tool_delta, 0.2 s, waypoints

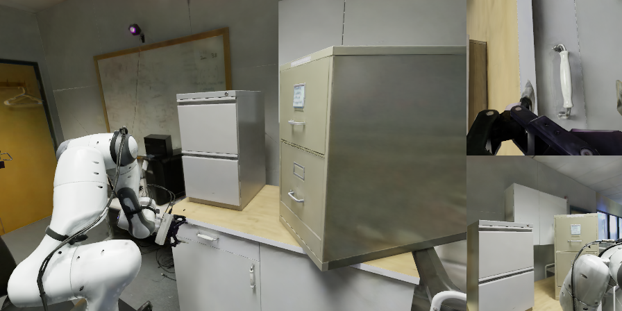R -244 654 1038, 76 51 41, -33 83 -44, 91. Camera 633, -1 24 97, 100 5 0

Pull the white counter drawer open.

R473520511503492492500
